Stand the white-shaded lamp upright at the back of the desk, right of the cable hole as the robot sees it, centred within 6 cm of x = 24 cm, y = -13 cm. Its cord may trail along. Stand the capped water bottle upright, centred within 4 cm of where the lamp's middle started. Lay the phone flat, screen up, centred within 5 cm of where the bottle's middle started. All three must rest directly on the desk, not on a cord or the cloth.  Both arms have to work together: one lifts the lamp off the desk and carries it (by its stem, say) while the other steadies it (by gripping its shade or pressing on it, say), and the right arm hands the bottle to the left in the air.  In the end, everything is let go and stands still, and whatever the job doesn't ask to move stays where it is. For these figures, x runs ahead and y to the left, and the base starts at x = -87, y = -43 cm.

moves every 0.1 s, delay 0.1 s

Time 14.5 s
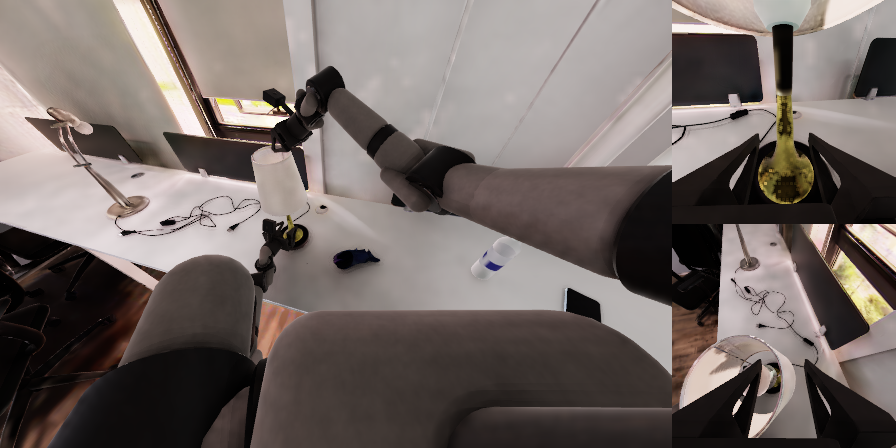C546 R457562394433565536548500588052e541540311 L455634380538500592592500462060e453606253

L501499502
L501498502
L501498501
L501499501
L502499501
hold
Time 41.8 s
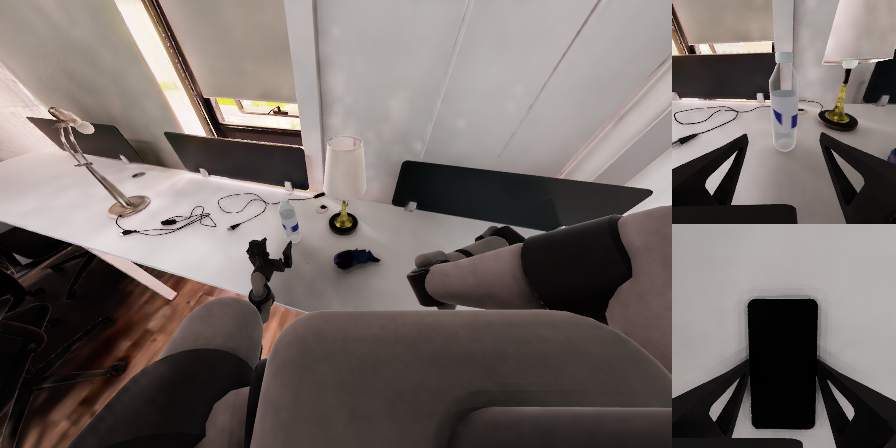C546 R633653336534593515539501408079e549586293 L450625353516499599599500484089e456605221

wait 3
R500500500500500500514
R500500500500500500511
R500500500500500500510
hold
R502499499
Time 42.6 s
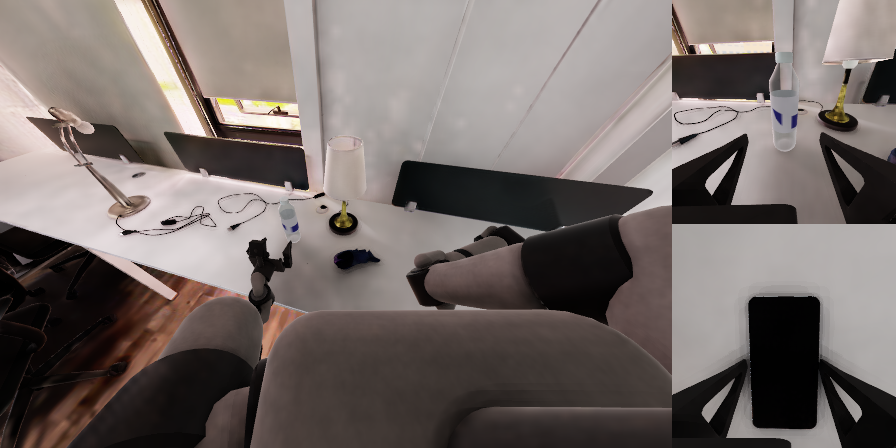C546 R632653336534593516539501408088e549586293 L450625353516499599599500484089e456605221

R502499500
R502499499
R501492500
R501485500
R502466500
R501453501
R501448504e495487511
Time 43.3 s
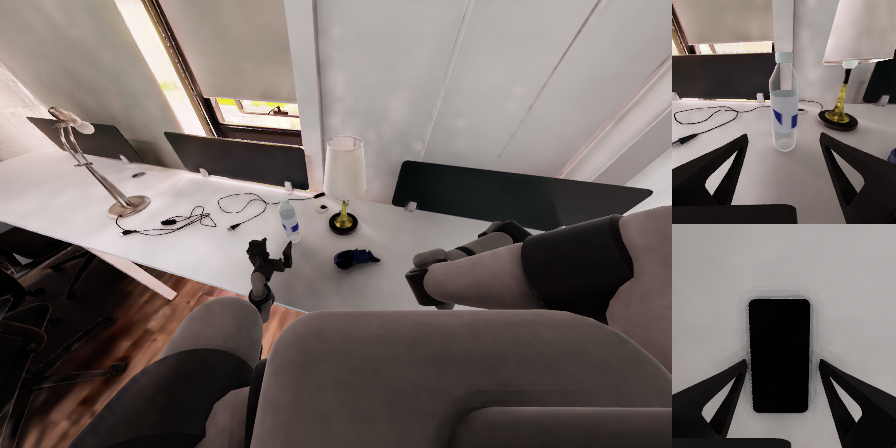C546 R632646334533593514539500408088e548585294 L450625353516499599599500484089e456605221

R501452504e497486511
R499472504
R500488502
hold
R499502498
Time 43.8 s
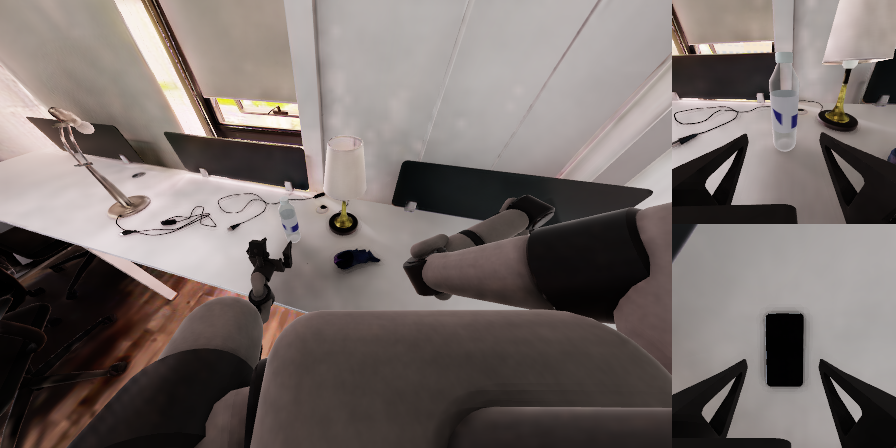C546 R633631336535593516539501408088e547582297 L450625353516499599599500484089e456605221

hold
hold
hold
hold
hold
